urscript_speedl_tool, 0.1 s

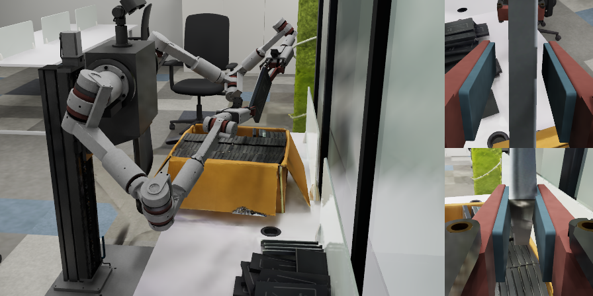R 97 486 1718, 43 11 89, 90 -6 -43, 13. L 163 405 1861, -39 36 -85, -89 8 44, 28. Camera 919, 0 34 94, 100 0 0

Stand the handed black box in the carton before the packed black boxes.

speedl(in_tool([0.024, 0.007, 0.005, -0.01, 0.02, -0.06]), a=5) # right
rq_move(234) # right
speedl(in_tool([0.000, 0.000, 0.000, 0.00, 0.00, 0.00]), a=5) # left
rq_move(173) # left
